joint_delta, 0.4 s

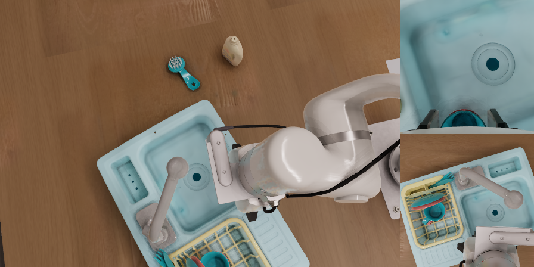R joints -1 -4 -1 35 1 30 -4, 426 -17 121, 17 0 -99, 2 -100 0, 41. Camera 504 35 832, -4 -23 -97, -99 17 0

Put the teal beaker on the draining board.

R500466500515498546503459
